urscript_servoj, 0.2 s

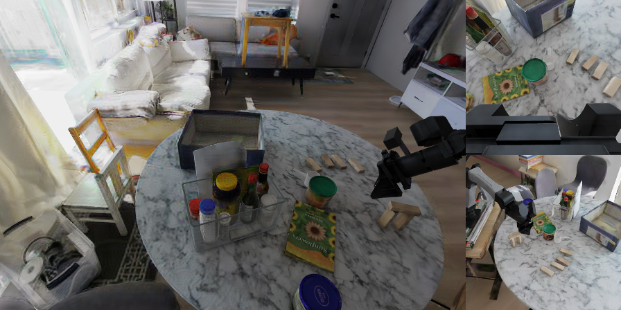R joints -29 119 97 -41 -29 -33, 442 -177 109, 59 23 -78, 23 -97 -12, 56. Camera 370 455 587, 59 -51 -62, -63 -78 5
servoj([-0.5109, 2.0716, 1.7010, -0.7227, -0.5095, -0.5744])
rq_move(61)

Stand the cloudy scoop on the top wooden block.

servoj([-0.3562, 2.0807, 1.6729, -0.3713, -0.1433, -0.0609])
rq_move(63)
